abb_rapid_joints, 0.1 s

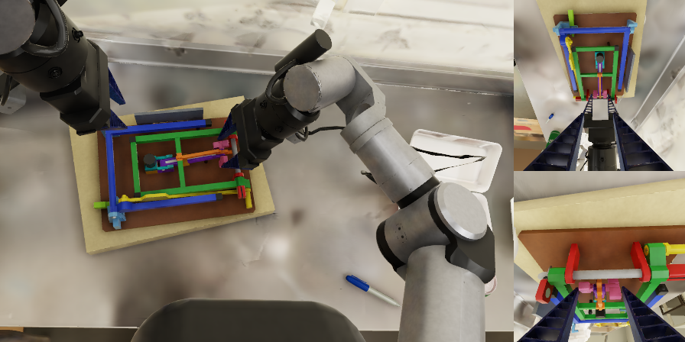R joints -75 -36 52 -61 -95 77 24, 450 -31 98, -7 42 -90, -99 -17 0, 58. L joints -91 66 -52 -88 107 94 -60, 420 136 301, 5 -25 -97, 98 17 0, 40. Camera 142 10 878, 32 -13 -94, 1 -99 14
T_ROB_R: MoveAbsJ [-74.6,-36.5,52.4,-61.1,-95.5,76.8,23.9], vmax, fine, tool0;
T_ROB_R: g_MoveTo 58.3;
T_ROB_L: MoveAbsJ [-90.9,65.7,-51.5,-87.8,106.8,93.6,-59.8], vmax, fine, tool0;
T_ROB_L: g_MoveTo 39.6;

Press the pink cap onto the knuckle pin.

T_ROB_R: MoveAbsJ [-74.3,-36.0,52.6,-60.8,-95.3,76.3,23.9], vmax, fine, tool0;
T_ROB_R: g_MoveTo 59.7;
T_ROB_L: g_MoveTo 40.8;
